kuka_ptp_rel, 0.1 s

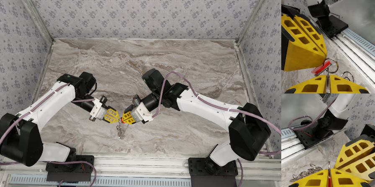R joints 48 87 61 -22 -62 -82, 125 60 224, -45 82 -36, 59 57 57, 2. L joints -20 78 55 -75 69 117, 131 90 213, -36 -87 -35, -84 46 -29, 1. Camera -163 -17 925, 50 3 -87, 3 -100 -1

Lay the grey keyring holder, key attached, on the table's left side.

R: PTP_REL {A1 -0.12, A2 -0.11, A3 -0.13, A4 0.11, A5 -0.01, A6 0.32}
R: GRIP(0.0)
L: PTP_REL {A1 0.05, A2 -0.03, A3 -0.10, A4 -0.02, A5 0.09, A6 0.26}
L: GRIP(0.0)
